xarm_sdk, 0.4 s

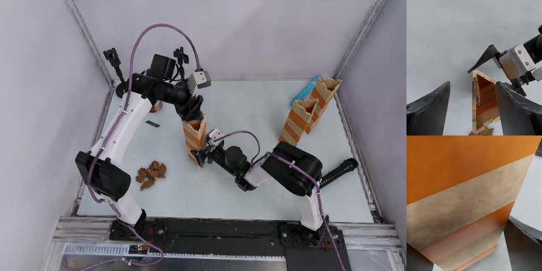R 315 91 98, 65 76 -4, 76 -65 0, 73. L 337 85 294, 24 -74 -63, -95 -32 2, 53. Camera -184 21 963, 53 6 -85, 4 -100 -4
right.set_servo_cartesian([315.3, 90.6, 97.8, -179.3, -87.8, 48.5])
right.set_gripper_position(723)
left.set_servo_cartesian([336.6, 85.3, 294.5, 178.4, -51.2, -70.2])
left.set_gripper_position(529)

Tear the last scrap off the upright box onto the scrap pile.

right.set_servo_cartesian([313.1, 87.6, 88.2, -183.5, -86.0, 52.6])
right.set_gripper_position(663)
left.set_servo_cartesian([337.7, 85.7, 294.5, 178.7, -51.2, -70.2])
left.set_gripper_position(493)
